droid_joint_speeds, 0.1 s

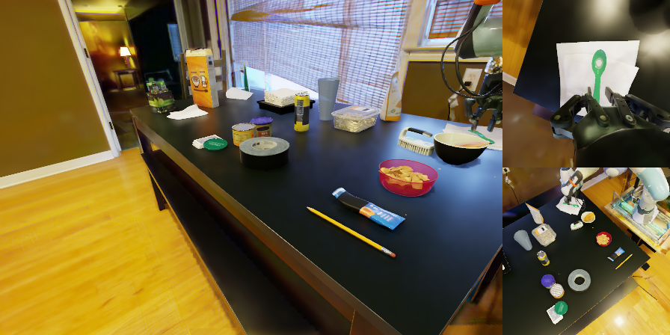R joints -38 44 -22 -108 30 148 -18, 307 -542 37, 0 -2 -100, 87 49 -1, 38. Camera 170 513 330, 71 -53 -45, -62 -78 -7

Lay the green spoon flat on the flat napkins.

[0.18, -0.36, -0.23, -0.10, -0.21, -0.26, 0.13, 0.10]
